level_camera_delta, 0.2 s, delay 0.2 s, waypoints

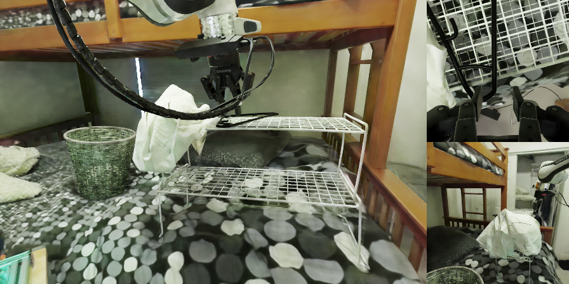R 40 108 616, 12 99 11, 85 -4 -53, 39. Camera 538, -1 29 96, 100 4 0

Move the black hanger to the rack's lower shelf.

R518504522501498499501
